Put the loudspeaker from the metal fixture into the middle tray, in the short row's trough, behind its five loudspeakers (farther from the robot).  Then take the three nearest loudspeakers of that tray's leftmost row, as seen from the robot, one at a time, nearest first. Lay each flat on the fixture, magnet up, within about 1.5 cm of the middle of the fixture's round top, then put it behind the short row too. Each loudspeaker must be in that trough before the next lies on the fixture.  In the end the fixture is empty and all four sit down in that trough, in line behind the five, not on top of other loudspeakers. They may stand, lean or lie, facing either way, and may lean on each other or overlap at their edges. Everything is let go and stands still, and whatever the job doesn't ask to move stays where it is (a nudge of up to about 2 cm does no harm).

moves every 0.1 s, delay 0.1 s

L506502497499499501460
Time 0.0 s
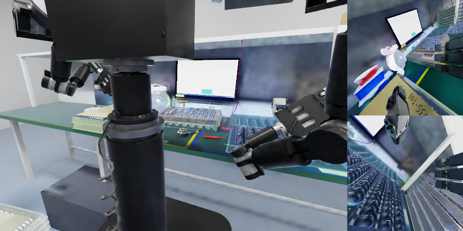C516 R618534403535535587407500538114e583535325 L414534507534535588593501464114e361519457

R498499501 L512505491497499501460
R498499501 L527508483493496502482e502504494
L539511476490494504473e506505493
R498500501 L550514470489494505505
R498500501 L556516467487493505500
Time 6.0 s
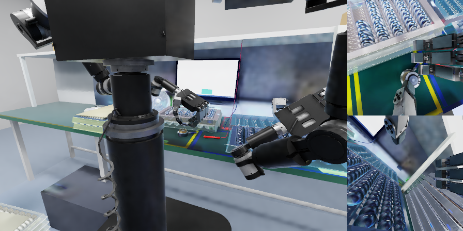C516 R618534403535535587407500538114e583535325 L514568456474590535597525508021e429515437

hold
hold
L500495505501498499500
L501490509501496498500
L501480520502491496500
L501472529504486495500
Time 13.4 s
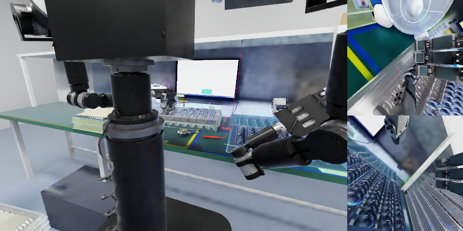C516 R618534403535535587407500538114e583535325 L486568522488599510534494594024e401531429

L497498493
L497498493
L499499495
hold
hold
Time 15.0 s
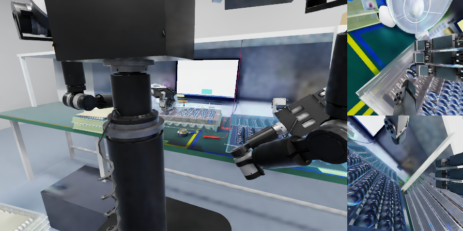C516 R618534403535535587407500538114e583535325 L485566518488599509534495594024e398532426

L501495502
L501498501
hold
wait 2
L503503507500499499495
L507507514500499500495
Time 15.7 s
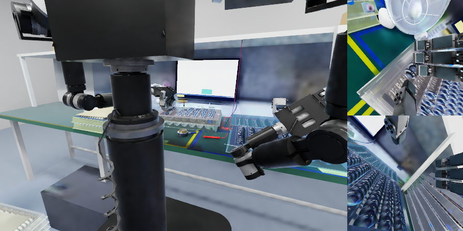C516 R618534403535535587407500538114e583535325 L485565519488599510534495594021e398532427

L506508509
L502508502
L500507499
L500507499
L500504500
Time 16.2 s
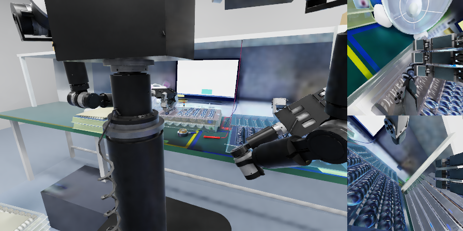C516 R618534403535535587407500538114e583535325 L487568522489599510533495594018e402530429

hold
hold
hold
L499501501501500500491
L500501501501500500491
hold
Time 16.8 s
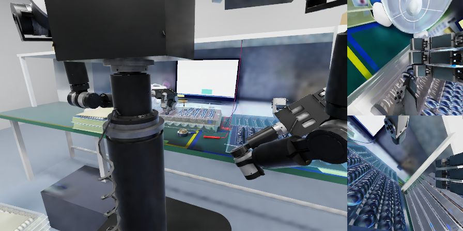C516 R618534403535535587407500538114e583535325 L487568522489599510534494594007e402530429

hold
L499496500
L500491500
L500483500
L500477501
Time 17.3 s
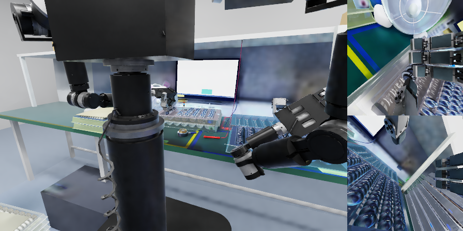C516 R618534403535535587407500538114e583535325 L487566522489599510533495594007e401531429

L499481502
L499487501
L500493500
L500498500
hold
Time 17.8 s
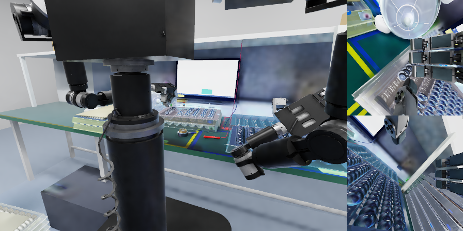C516 R618534403535535587407500538114e583535325 L487558522489599510533494594007e399531431

hold
L499515502500501500517
L498530504500500500517
L499528500498500499505
L501519497
L499508496
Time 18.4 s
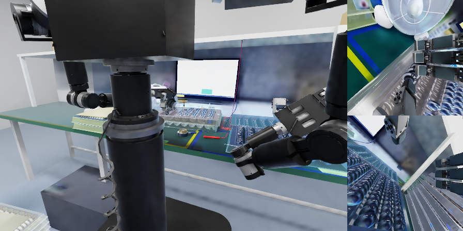C516 R618534403535535587407500538114e583535325 L486568523488599510534494594023e400531430

L499500494
L498499493
L497498493
L497498493
L498498493
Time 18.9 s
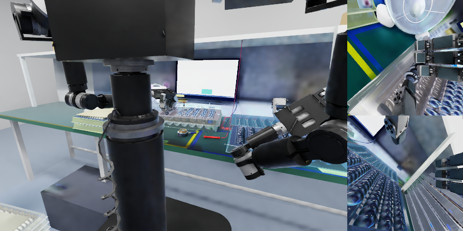C516 R618534403535535587407500538114e583535325 L485568521489599510533494594024e400531428

L499499495
L500500498
hold
hold
L499499497
L498498495
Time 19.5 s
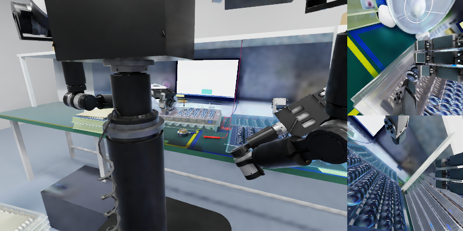C516 R618534403535535587407500538114e583535325 L485567519489599510533494594024e398532426

L499498497
hold
L500499500
L500498501
L501497502
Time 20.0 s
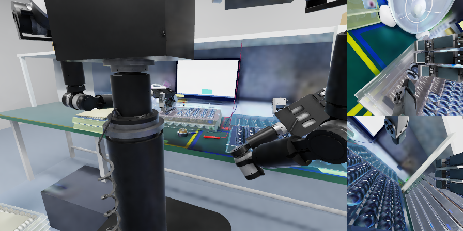C516 R618534403535535587407500538114e583535325 L485567518489599509533495594024e398532425

L501497502
L501494501
L500491501
L500495501
hold
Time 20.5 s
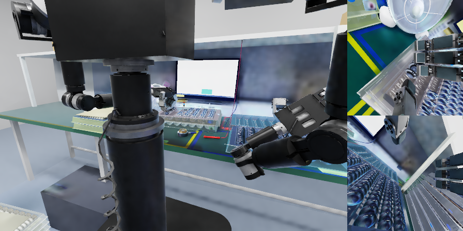C516 R618534403535535587407500538114e583535325 L485565518489599509534495594024e397532426

hold
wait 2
L504503507500500500495
L508505514500500500495
L505506509
L502508502
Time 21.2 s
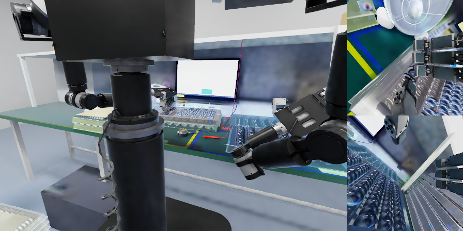C516 R618534403535535587407500538114e583535325 L486566522488599510534495594019e399531429

L501508499
L500507499
L500503500
L500501500
hold
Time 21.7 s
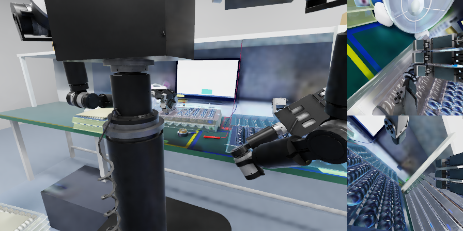C516 R618534403535535587407500538114e583535325 L487569522488599510534495594018e401531429

hold
L500500501500500500491
L501501501500500500491
hold
hold
L500496501
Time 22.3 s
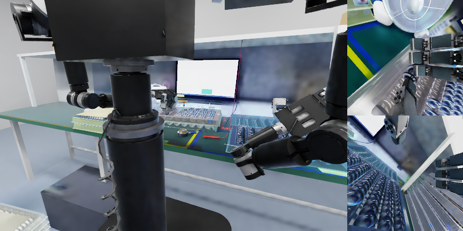C516 R618534403535535587407500538114e583535325 L487569522489599509534495594007e401531429

L499491501
L499483501
L500477501
L499480501
L499487501
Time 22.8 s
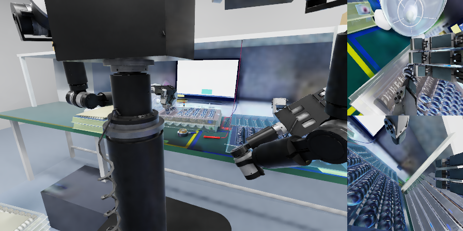C516 R618534403535535587407500538114e583535325 L487561522490599509534495594007e399531431

L499494501
hold
hold
hold
L503496493500502502500
L505492487499505504500
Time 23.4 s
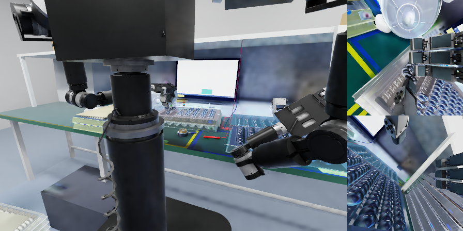C516 R618534403535535587407500538114e583535325 L487558522489599509534495594007e398531432

L510490471497512510500
L514488457496518514500
L518495446496523519500
L521500440495526520500
L522503436494527521500
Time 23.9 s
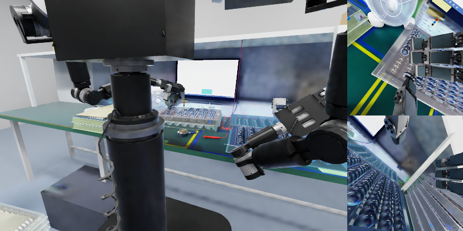C516 R618534403535535587407500538114e583535325 L495556500468595506560515579007e400527441

L524502435494527520500e549475513
L523503437494526519500e553471506
L524505436493525519500
L520513447494521516500
L517519456495518514500
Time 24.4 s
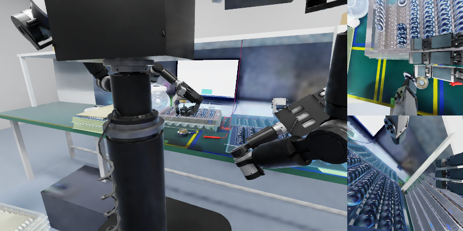C516 R618534403535535587407500538114e583535325 L508560466441579516577549541007e423513447

L512515471497512509500
L506512482498507505500
L504505492500503502500
L501500498
hold
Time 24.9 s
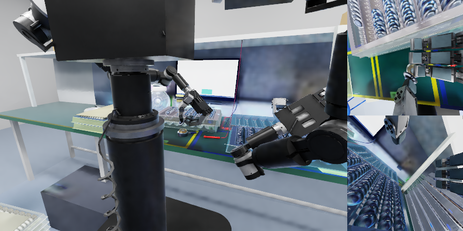C516 R618534403535535587407500538114e583535325 L512567455434572523575561526007e435503446

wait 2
L501510500
L502519500500500498500
L501519500
L501518500
L501510500
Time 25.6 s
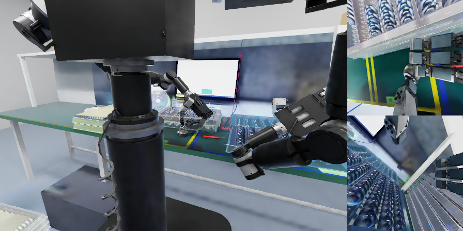C516 R618534403535535587407500538114e583535325 L513573455436573524577559526007e435503446

L500502500
hold
hold
L503499501500504493540
L505498502501508487540
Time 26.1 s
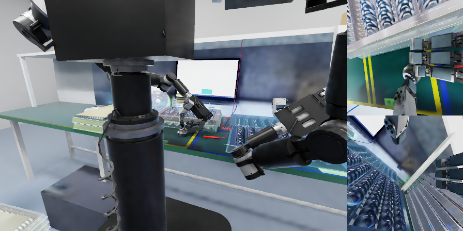C516 R618534403535535587407500538114e583535325 L514574455438575524578557525021e435504445

L502495502500511480514
L498493503500514475500
L496492500499509482500
L495492499499505491500
L497494500500503496500
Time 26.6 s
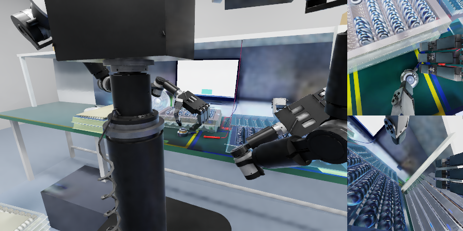C516 R618534403535535587407500538114e583535325 L514571456471589535596527509049e425514444

L498496500
L499498501
hold
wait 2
L495505499
L491509499
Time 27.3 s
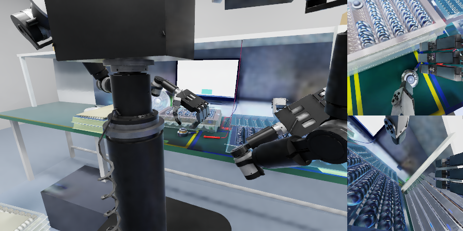C516 R618534403535535587407500538114e583535325 L513570457474590536597525508049e423515444

L495512499
L501512500
L504509500
L505506500
L506504500
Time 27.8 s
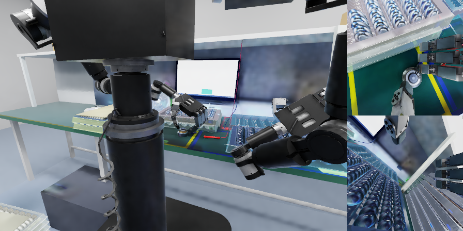C516 R618534403535535587407500538114e583535325 L512575456474590535597525507048e422516443

L506503501
L503502500
hold
hold
hold
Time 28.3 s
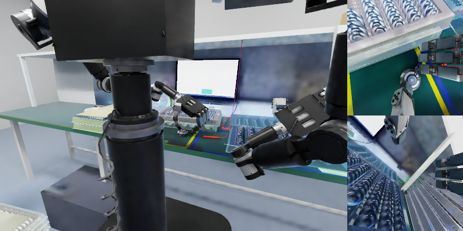C516 R618534403535535587407500538114e583535325 L514576456474590535596525507049e424514444

L500501500500500499473
L500502500500500499473
hold
hold
L500491500
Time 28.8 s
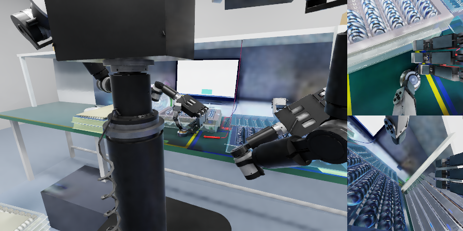C516 R618534403535535587407500538114e583535325 L514576457475590536597524507021e424515443

L500482500
L500479500
L500478500
L500487500
L500497501
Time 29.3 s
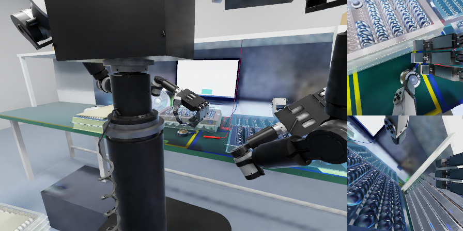C516 R618534403535535587407500538114e583535325 L514569456475590535597524508021e424515443

hold
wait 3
L500495504501498499500
L500490508501496499500
L500481520503491497500
L501472530505486495500
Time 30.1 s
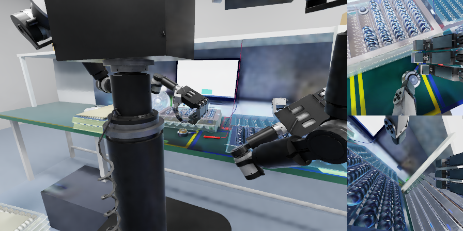C516 R618534403535535587407500538114e583535325 L514564459474590536597523512021e422516443

L501475545507479493500
L500481555508475491500
L500491560509472490500
L500497562509471490500
L500500562508471490500
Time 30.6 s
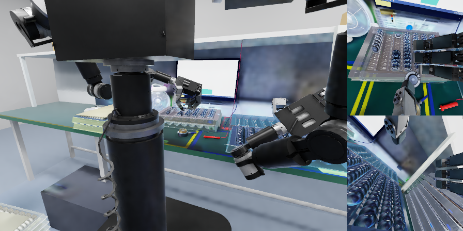C516 R618534403535535587407500538114e583535325 L514553486472589537584504554021e415522439

L501500560508472490500e509504474
L500501559508472490500e515500475
L501502559508471490500
L501507550507476492500
L503506534504484492500
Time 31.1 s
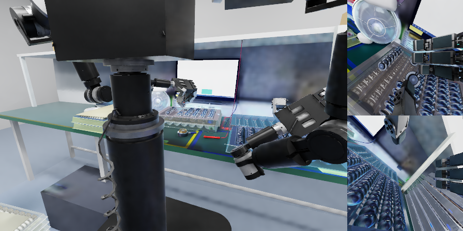C516 R618534403535535587407500538114e583535325 L513554517468587538548481586021e419524429

L501510521501489495500
L501512513499491496500e531486483
L503510509498493495500
L504505503498496496500
L502501500
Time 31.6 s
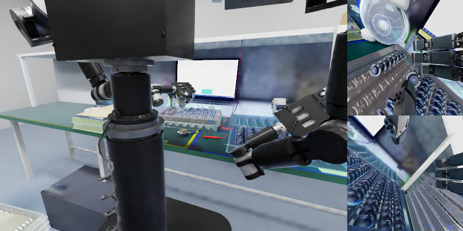C516 R618534403535535587407500538114e583535325 L512560529467587536527473592021e429518426

hold
hold
hold
L502503505
L505506510500500501500
L507510513
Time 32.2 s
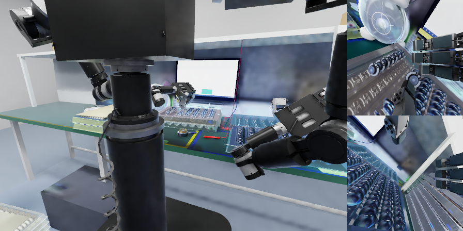C516 R618534403535535587407500538114e583535325 L513561531466587535526473593021e432516427

L508513514
L505513507
L503509502
L501505500
hold
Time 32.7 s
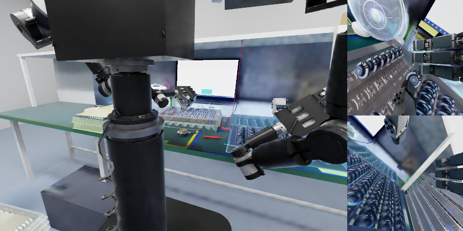C516 R618534403535535587407500538114e583535325 L515567535466587535526473593021e437510433

hold
hold
L500500500500500501519
L500500500500500501519
L500500500501500500505
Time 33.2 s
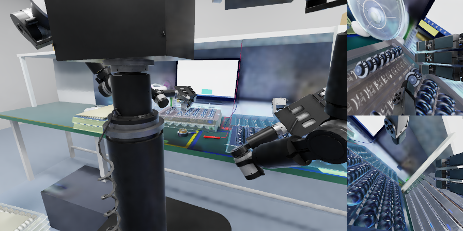C516 R618534403535535587407500538114e583535325 L515567535466587535526473593038e437510433

hold
hold
hold
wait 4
L500494500
L500488500
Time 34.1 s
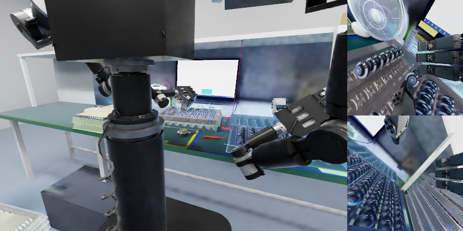C516 R618534403535535587407500538114e583535325 L515566535466587535526473593039e436510433

L497480499499500500500
L494474498498501499500
L481483498496502498500
L479494496497502498500
L477497495497503498500
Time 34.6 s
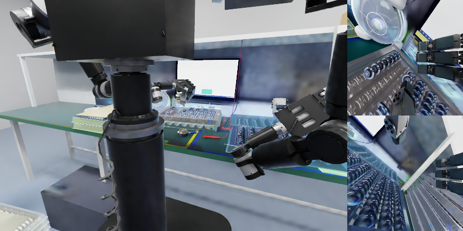C516 R618534403535535587407500538114e583535325 L512555534472591530526477594039e424518434

L480499494495502498500e450515527
L473498495496503498500e442511531
L476498494494503497500
L467497490492504496500
L461502491491504495500e459509499
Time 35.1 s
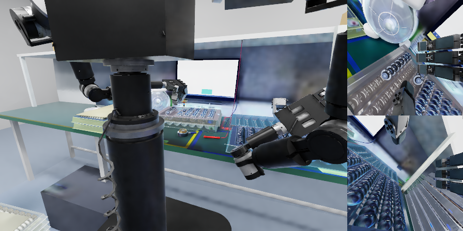C516 R618534403535535587407500538114e583535325 L501554528482596519529487595039e399525445

L464510490492505495500e470509491
L480514491493503496500
L491515495496501498500
L497508498
L500502498
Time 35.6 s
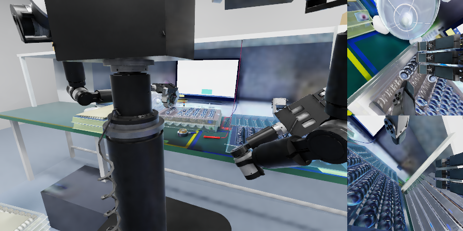C516 R618534403535535587407500538114e583535325 L488559525488599510533494594039e387528442

hold
hold
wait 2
L500513505500500500484
L498526510500500500484
L500525503
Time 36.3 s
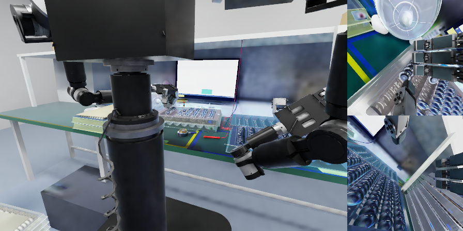C516 R618534403535535587407500538114e583535325 L488563527487599511534494594022e390529441

L502518498
L500509496
L499500494
L498498493
L498498493
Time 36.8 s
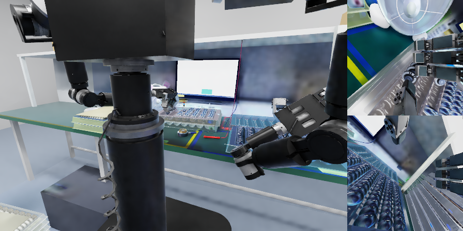C516 R618534403535535587407500538114e583535325 L488568526489599510533494594023e395530437

L497498493
L497498493
L498499495
hold
hold
